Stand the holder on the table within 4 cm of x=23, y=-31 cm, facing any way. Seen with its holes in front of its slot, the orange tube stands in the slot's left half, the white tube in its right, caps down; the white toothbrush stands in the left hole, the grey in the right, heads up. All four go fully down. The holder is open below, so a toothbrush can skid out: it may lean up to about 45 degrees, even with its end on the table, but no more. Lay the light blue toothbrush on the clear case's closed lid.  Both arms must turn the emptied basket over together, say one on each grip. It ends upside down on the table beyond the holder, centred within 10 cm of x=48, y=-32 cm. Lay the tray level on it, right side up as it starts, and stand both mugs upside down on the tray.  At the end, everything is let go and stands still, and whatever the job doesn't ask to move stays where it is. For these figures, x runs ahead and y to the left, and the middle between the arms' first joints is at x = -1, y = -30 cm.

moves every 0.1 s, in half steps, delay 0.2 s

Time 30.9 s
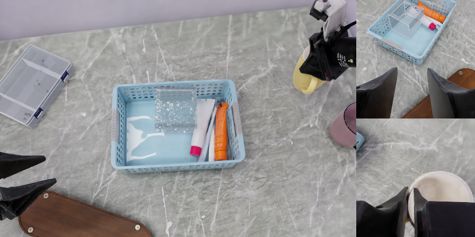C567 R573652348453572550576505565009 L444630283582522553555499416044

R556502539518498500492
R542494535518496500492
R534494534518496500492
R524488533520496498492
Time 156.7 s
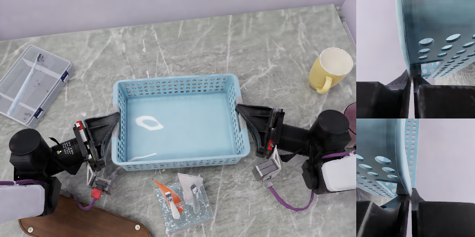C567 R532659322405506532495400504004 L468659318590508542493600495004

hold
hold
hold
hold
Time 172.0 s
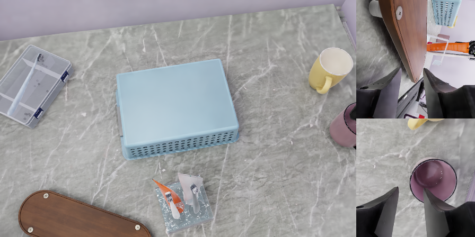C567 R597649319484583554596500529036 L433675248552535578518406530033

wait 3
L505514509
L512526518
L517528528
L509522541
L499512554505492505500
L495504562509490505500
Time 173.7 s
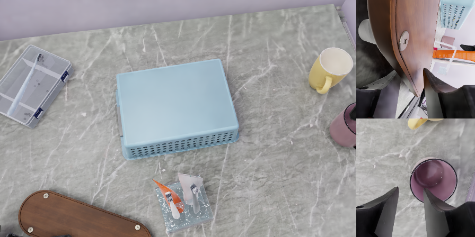C567 R597650319484583553596500529036 L439681256553537576519407533033

L499470512519500492491
L501464510524500489500
L503460510526500487500
L505460509526500485500
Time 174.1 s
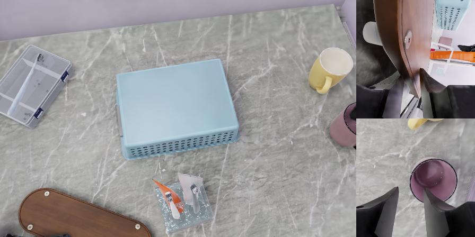C567 R597650319484583553596500529036 L439679257553534578518406529023

L503468506520500486500
L502474504514500488500
L502480502511500491500
L500484502509500493500
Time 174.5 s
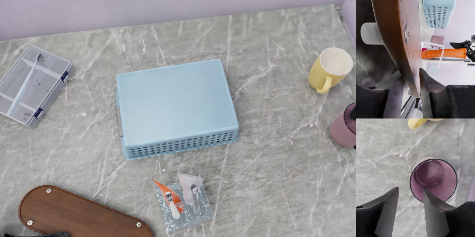C567 R597650319484583553596500529036 L439676258554526580514403522022

L500486500509500495500
L500488500507500495500
L500490500507498495478
L500492500504500497478
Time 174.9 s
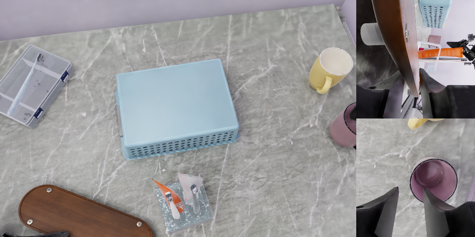C567 R597650319484583553596500529036 L439675258554523580512403520022

L500494500502500498486
L502496500502500498487
L502496500502500498487
L502496500502500498487
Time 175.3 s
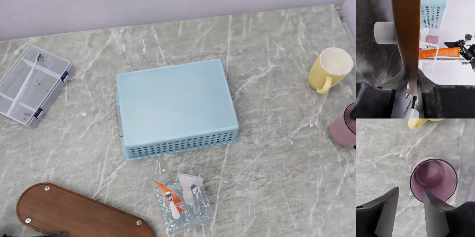C567 R597650319484583553596500529036 L439675258554522581511402519014

L500474504
L499454506
L496436516
L498428520497500494490
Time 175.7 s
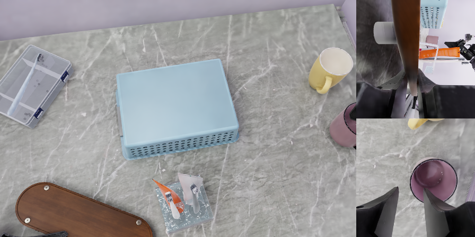C567 R597650319484583553596500529036 L439674259554521582513402517014

L495430538493498487490
L492432553492496485490
L481434574493492487490
L469438593495486493490
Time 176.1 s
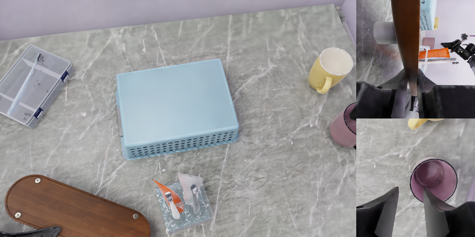C567 R597650319484583553596500529036 L439664261554519582514402514014

L459440608498480500490
L449434621503474504490
L442426626509470507490
L442422628511468509490
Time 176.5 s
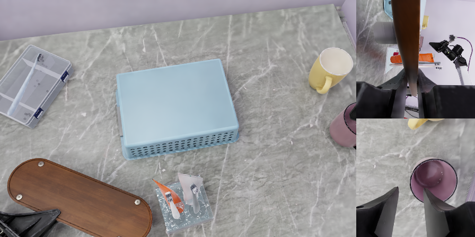C567 R597650319484583553596500529036 L440657269557518580505402518014

L444420628513468510490
L446420630513468510490
L454438601513472510490
L459454572511474509490
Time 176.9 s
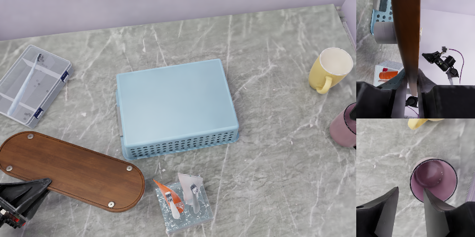C567 R597650319484583553596500529036 L436649283553517583504402518014

L466466546511476509490
L471470539511480509490
L473468537513482510490
L473468537513482512490
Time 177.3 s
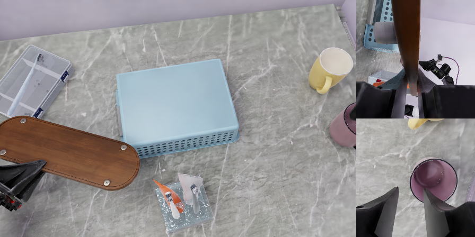C567 R597650319484583553596500529036 L434647289550517585502402519014

L476470535515484512490
L478474530513486512490
L483484520509488509490
L489496511503492504490
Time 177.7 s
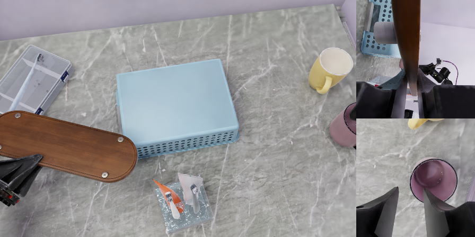C567 R597650319484583553596500529036 L432643293546515588504401515014

L493500505
hold
hold
hold
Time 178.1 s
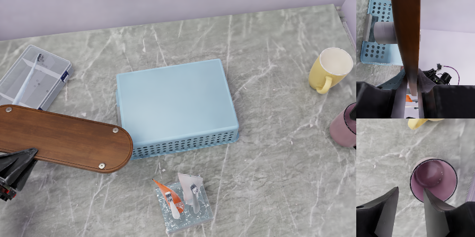C567 R597650319484583553596500529036 L430643294542514589506401513014

hold
L529502512498498500490
L555502525
L576500537496494500490
L557500529498492498490
